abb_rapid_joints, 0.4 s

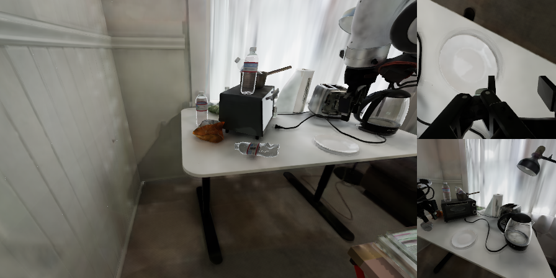R joints 6 -24 22 -156 -15 132 14, 357 117 195, 12 -29 -95, -37 88 -31, 53. Camera -88 684 381, 87 -16 -46, -18 -98 0
MoveAbsJ [6.1,-23.7,22.0,-155.8,-14.9,132.0,14.4], vmax, fine, tool0;
g_MoveTo 52.9;

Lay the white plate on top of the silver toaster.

MoveAbsJ [-6.5,-8.3,39.4,-155.6,-51.5,135.4,46.2], vmax, fine, tool0;
g_MoveTo 40.5;
